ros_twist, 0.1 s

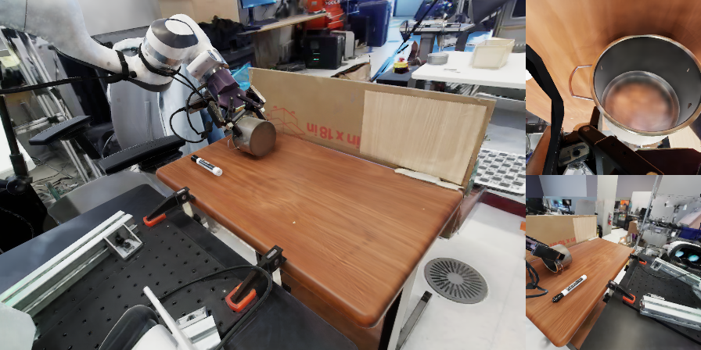R 580 180 67, 2 -72 -69, 100 1 2, 84. Camera 168 -351 356, 53 66 -54, 73 -67 -11

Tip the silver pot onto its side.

twist: {linear: {x: 0.000, y: 0.000, z: 0.000}, angular: {x: 0.03, y: 0.01, z: 0.00}}
gripper: {position: 0.045}
